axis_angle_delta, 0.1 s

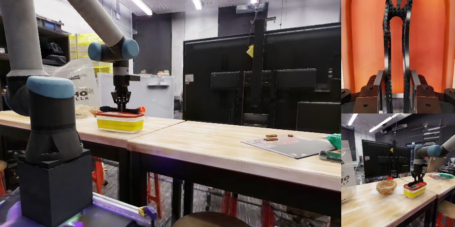R 399 76 111, 0 0 -100, -100 -8 0, 22. Camera -383 -571 211, 89 44 -12, 44 -90 1

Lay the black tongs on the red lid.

position: -0.1 0.1 -0.1; rotation: -0.49 -0.35 0.80 0.1; gripper: 0.0
